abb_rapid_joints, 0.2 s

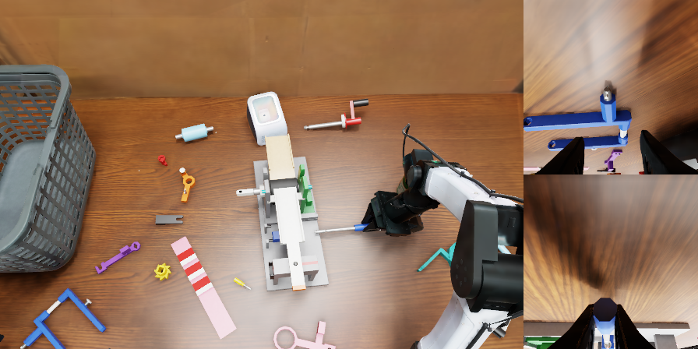R joints -7 114 70 -53 -27 75, 329 -216 32, -3 45 -89, -100 -8 0, 14. L joints 87 116 82 -71 19 -51, 74 565 66, 30 -25 -92, 65 76 1, 40. Camera 20 36 866, 48 0 -88, -2 -100 -1
T_ROB_R: MoveAbsJ [-7.3,113.6,69.7,-53.4,-27.0,75.5], vmax, fine, tool0;
T_ROB_R: g_MoveTo 14.5;
T_ROB_L: MoveAbsJ [87.1,116.2,82.5,-70.6,18.5,-51.1], vmax, fine, tool0;
T_ROB_L: g_MoveTo 40.1;

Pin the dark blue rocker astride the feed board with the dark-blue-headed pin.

T_ROB_R: g_MoveTo 0.0;
T_ROB_L: MoveAbsJ [85.1,116.4,77.4,-65.1,18.3,-52.7], vmax, fine, tool0;
T_ROB_L: g_MoveTo 39.8;
